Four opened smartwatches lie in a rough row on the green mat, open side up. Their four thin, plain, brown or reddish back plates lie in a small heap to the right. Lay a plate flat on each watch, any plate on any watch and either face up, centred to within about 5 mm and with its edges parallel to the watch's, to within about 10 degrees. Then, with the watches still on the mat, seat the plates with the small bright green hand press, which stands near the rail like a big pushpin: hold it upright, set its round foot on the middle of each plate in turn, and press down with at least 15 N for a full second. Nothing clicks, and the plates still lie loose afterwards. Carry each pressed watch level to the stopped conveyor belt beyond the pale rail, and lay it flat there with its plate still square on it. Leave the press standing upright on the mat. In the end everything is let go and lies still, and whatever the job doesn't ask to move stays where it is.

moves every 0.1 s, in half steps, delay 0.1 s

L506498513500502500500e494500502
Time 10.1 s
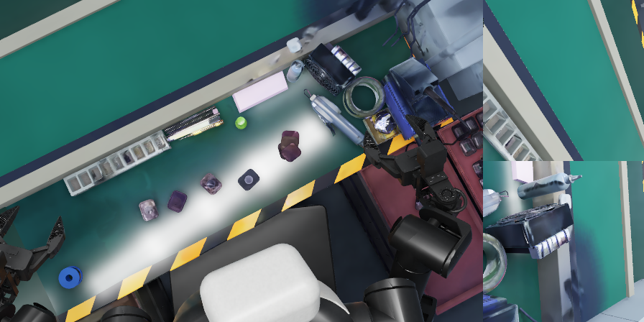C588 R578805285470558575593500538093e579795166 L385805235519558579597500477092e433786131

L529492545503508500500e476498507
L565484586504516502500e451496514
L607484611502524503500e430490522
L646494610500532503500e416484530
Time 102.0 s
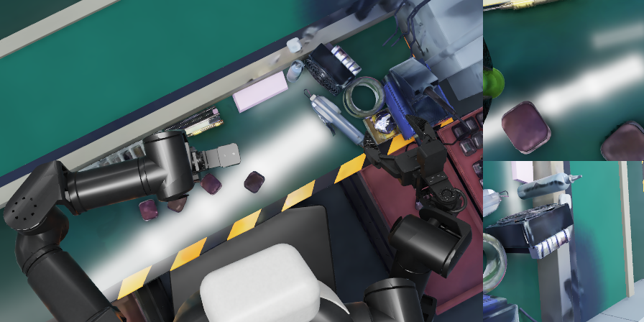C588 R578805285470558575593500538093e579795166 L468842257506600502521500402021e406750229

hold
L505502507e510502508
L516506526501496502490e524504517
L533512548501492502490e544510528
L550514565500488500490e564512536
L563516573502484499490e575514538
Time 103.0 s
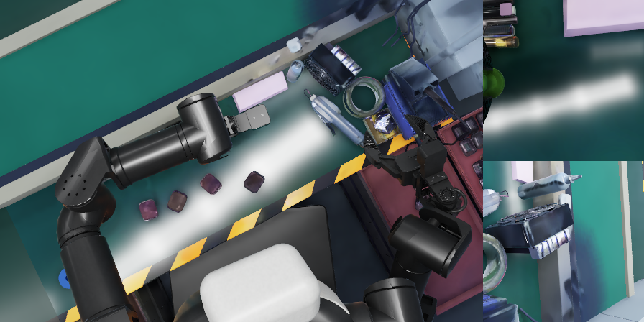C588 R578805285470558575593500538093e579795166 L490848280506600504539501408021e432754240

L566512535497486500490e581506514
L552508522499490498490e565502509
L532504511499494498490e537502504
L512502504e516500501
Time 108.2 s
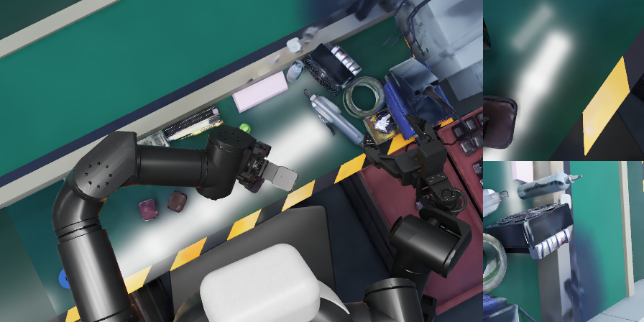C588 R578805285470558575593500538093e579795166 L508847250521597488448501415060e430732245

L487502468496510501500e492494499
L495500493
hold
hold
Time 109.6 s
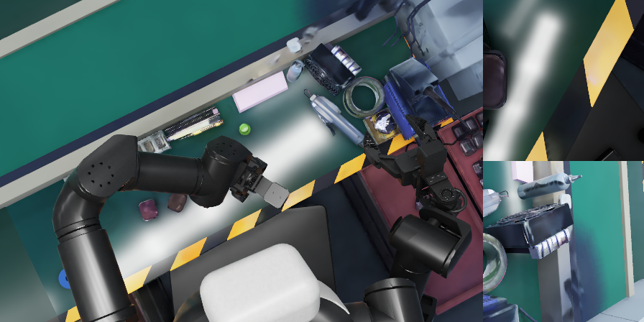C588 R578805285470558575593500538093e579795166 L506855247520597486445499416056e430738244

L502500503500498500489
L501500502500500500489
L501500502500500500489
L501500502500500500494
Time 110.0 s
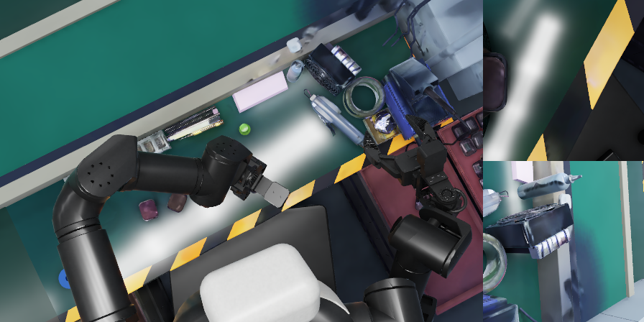C588 R578805285470558575593500538093e579795166 L506855248520597486446500416051e430738244

L501500502500500500494
L501488502500500500494
L501476502500500500504
L500478500
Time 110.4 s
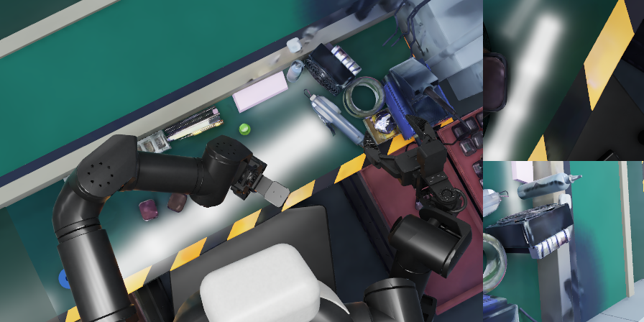C588 R578805285470558575593500538093e579795166 L507853248520597487446500416051e429737244

L495478503
L491474504
L493470507e479490495
L495474506e481494494
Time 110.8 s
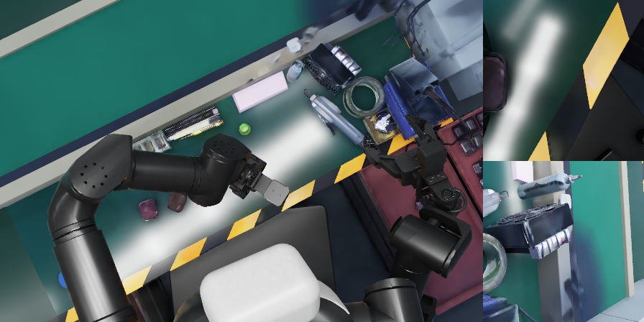C588 R578805285470558575593500538093e579795166 L505849249520597487445500416051e427734244

L495474503
L493472505
L495478506
L497490502
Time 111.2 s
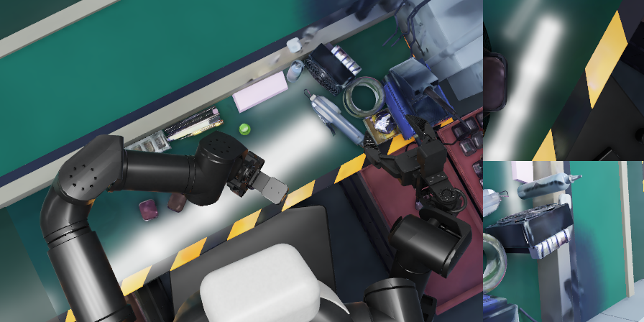C588 R578805285470558575593500538093e579795166 L505844251520597487446500416051e425733244

L498498497
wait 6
L501496516502496499500e496502498
L500488559505486497500e489512495
L493476619509470496500e480524489
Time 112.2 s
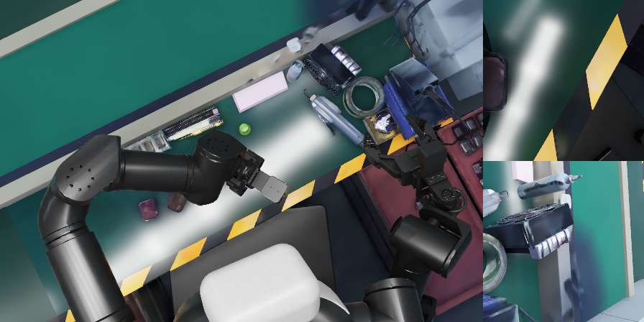C588 R578805285470558575593500538093e579795166 L504843254521597488448501415051e423734243

L471466672512454496500e472534485
L436460698511442495500e466540480
L389460700507432495500e460542474
L340468683500424497500e458542468
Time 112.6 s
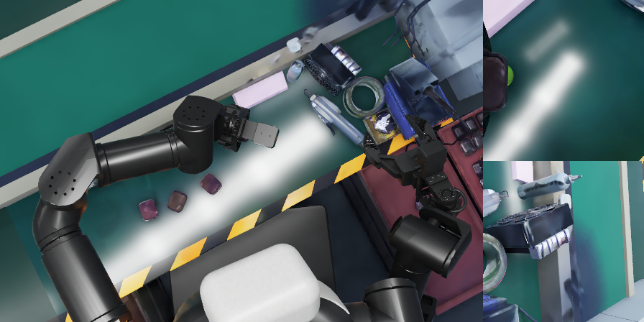C588 R578805285470558575593500538093e579795166 L488835294524597504489507401051e416741238

L307478647495422496500e458540468
L293490606492424496500e459536465
L303500564490432497500e465528468
L344506531490448497500e473522475
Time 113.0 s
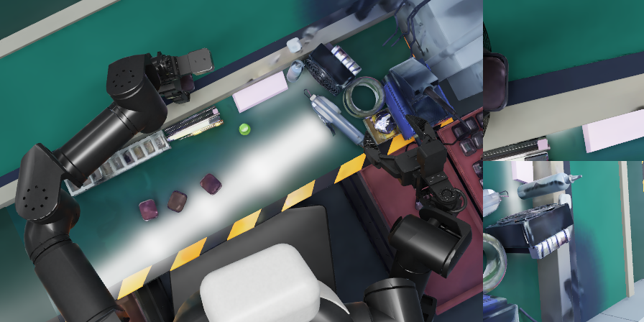C588 R578805285470558575593500538093e579795166 L453833313522597510532503405051e410746234

L403506512493468497500e484514484
L461504503496486498500e493506493
L493502500
hold
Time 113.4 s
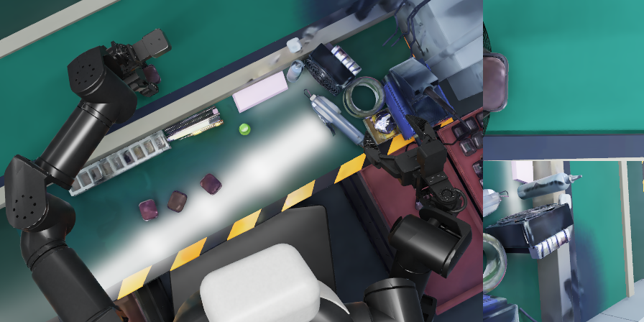C588 R578805285470558575593500538093e579795166 L441833314522597510545499411051e408748231

hold
hold
L503512500
L503524500
L502524499
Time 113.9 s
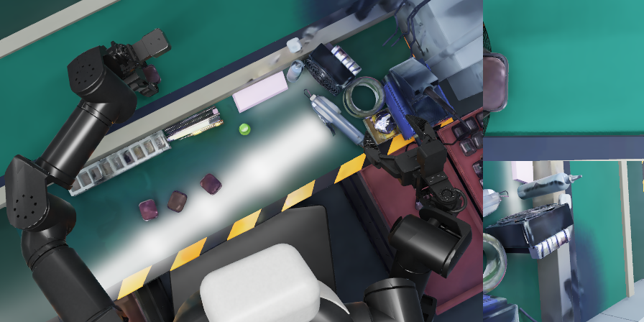C588 R578805285470558575593500538093e579795166 L441836314522597510545499411051e408749231

L500522500
L498522501
L500518500
L500516500
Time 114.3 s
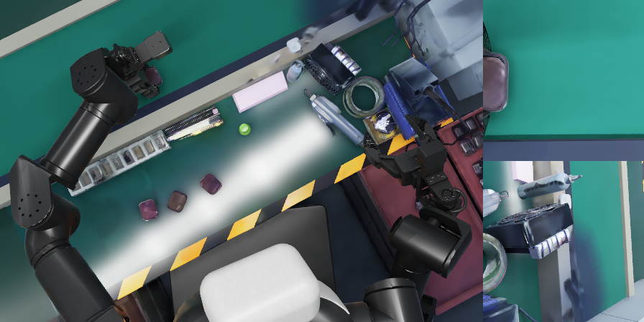C588 R578805285470558575593500538093e579795166 L441839314522597510545499411051e409751231

L501516502
L500510500501500502514
L500504500501500502514
L500500500500500500511
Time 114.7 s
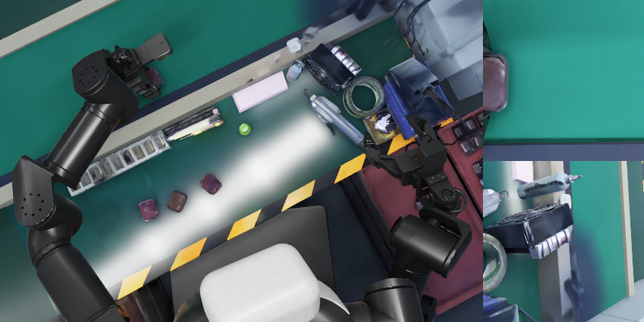C588 R578805285470558575593500538093e579795166 L441841314522597510545499411061e410752231

L498502501500500500505
hold
hold
hold
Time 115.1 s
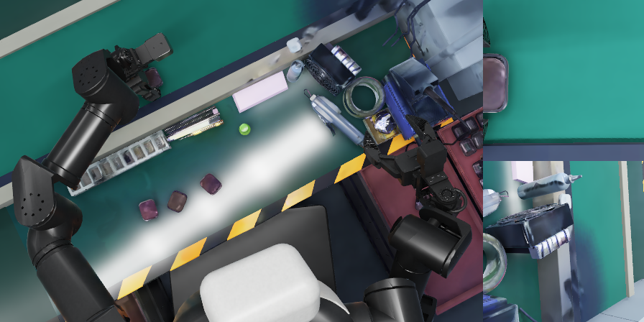C588 R578805285470558575593500538093e579795166 L441841314522597510545499411063e410751231

L500488500
L500476500
L500468500
L500470497
L504470492
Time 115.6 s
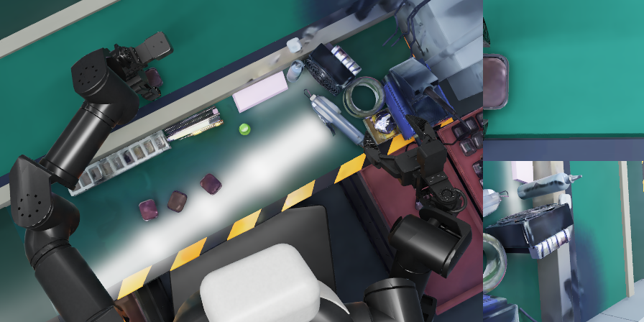C588 R578805285470558575593500538093e579795166 L441837314522597510545499411063e408750231

L504476492
L502486496
L499494498
hold
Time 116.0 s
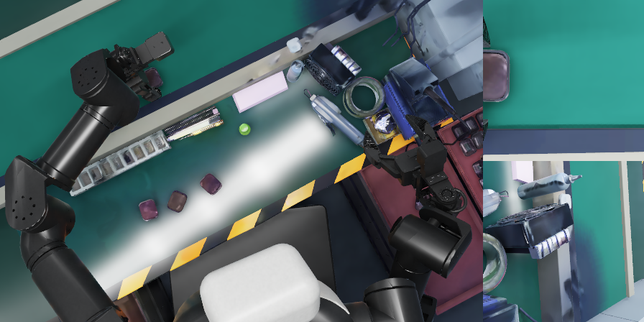C588 R578805285470558575593500538093e579795166 L442834313522597510545500411063e407749231

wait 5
L509498499503506500500e497498500
L531496495506522505500e496490501
L563496482510544510500e495480503
L593500459512566514500e491472504
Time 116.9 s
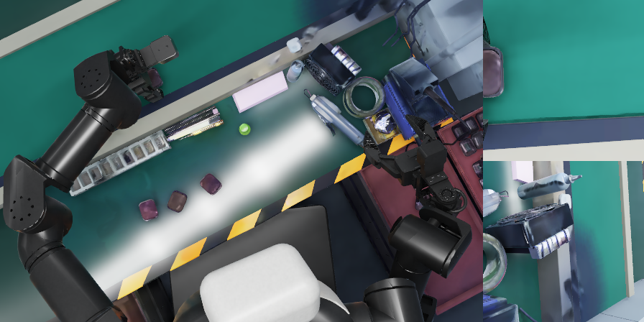C588 R578805285470558575593500538093e579795166 L448833312520597511532504405063e406746231

L607512423512580514500e487466502
L606526379506586513500e483460500
L595538336497586510500e482458498
L576544305491582504500e483458497
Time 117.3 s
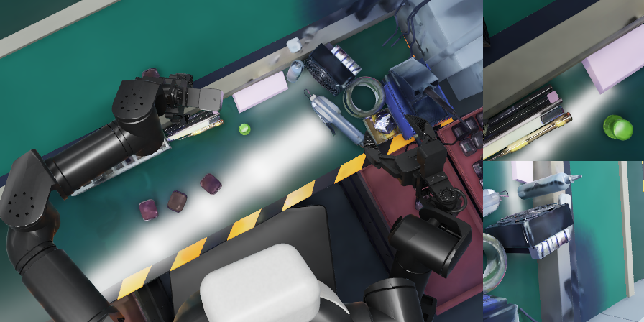C588 R578805285470558575593500538093e579795166 L470836290519598505474510404063e403739231

L551542291484574501500e483460493
L525532299480562499500e485466493
L512518336483546497500e487474492
L501510397489526498500e491484494
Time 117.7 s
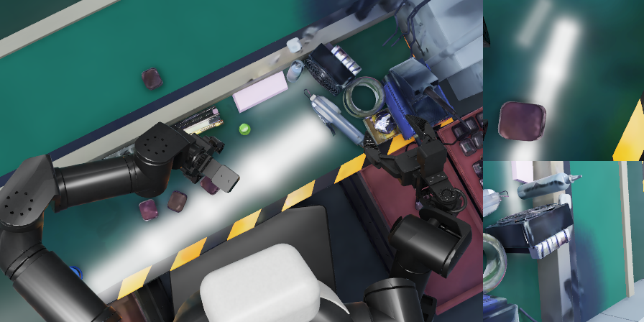C588 R578805285470558575593500538093e579795166 L478842250518597485434501425063e401733230

L498504455494510499500e496494498
L499502491
hold
hold
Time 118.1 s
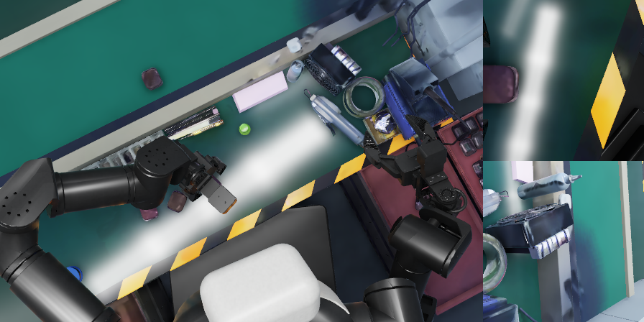C588 R578805285470558575593500538093e579795166 L478842247518597483432500427063e400732230

hold
L499514498500500500494
L499526498500500500494
L499524498500500500490
L500524497500500500493
L499528498500500500495
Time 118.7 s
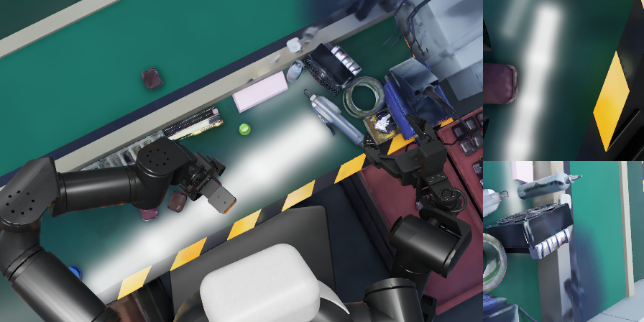C588 R578805285470558575593500538093e579795166 L478847247519597484432500426054e401734230

L498532497
L499530498
L499528498
L499526498
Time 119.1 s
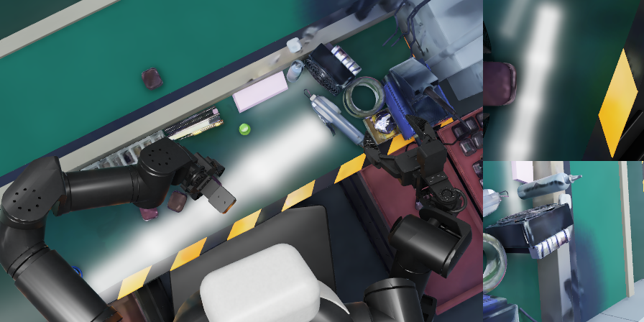C588 R578805285470558575593500538093e579795166 L478851247519597483432500426053e402737230

L499526498
L502516499501500502494
L502508499501500502494
L502502499500500500489
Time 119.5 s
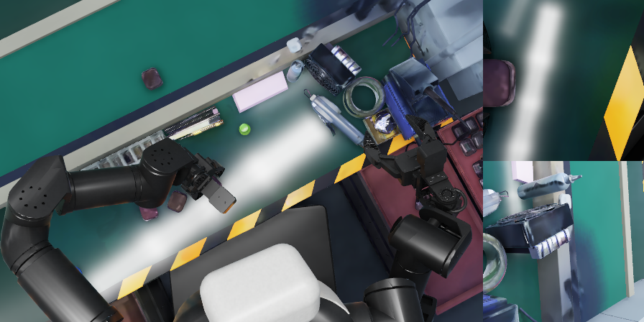C588 R578805285470558575593500538093e579795166 L478854247518597484433500426049e403738231

L500502497500500500489
L502502499500500500489
L502502499500500500489
L502500499498502501489
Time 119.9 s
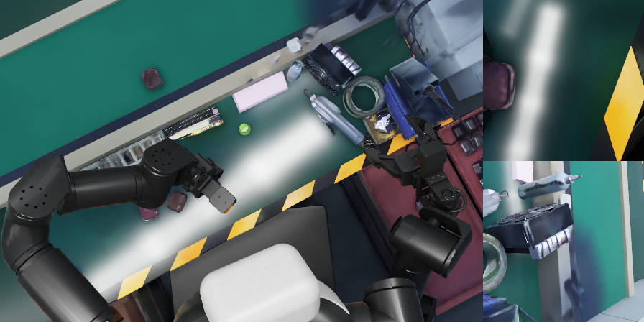C588 R578805285470558575593500538093e579795166 L478854247518597484433500426039e403738231

L502500499498502501494
L500502500500500500494
L500490500500500500494
L500476500499500498504
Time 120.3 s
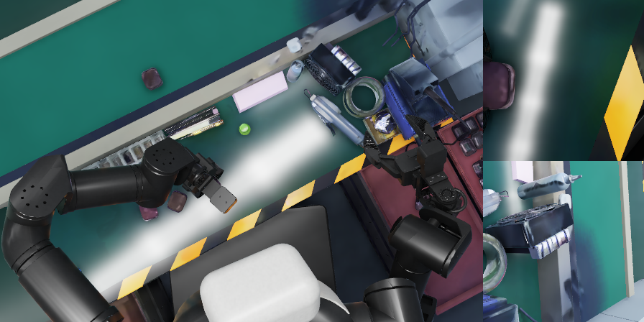C588 R578805285470558575593500538093e579795166 L478854246518597483432500426039e403738231

L498478501
L494476509
L494472509
L493468515
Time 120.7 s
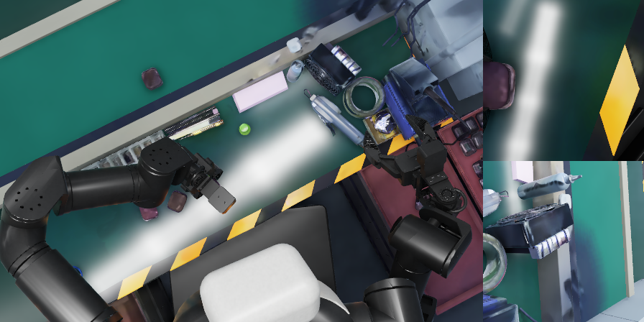C588 R578805285470558575593500538093e579795166 L477849247518597483432499426039e401735230

L492468513
L494480509
L497478510
L494474509
